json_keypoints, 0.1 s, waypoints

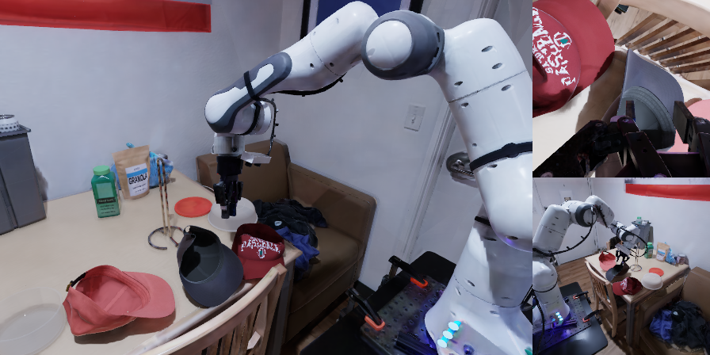R 572 210 216, -33 19 -92, -43 84 33, 40. Camera -54 625 691, 68 -59 -43, -63 -77 7
{"arm": {"points": [610.9, 187.1, 327.4, 584.6, 185.2, 206.5, 558.7, 235.7, 226.3]}}

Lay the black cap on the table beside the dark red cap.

{"arm": {"points": [612.8, 187.5, 327.2, 585.3, 187.4, 206.7, 560.0, 237.2, 227.1]}}
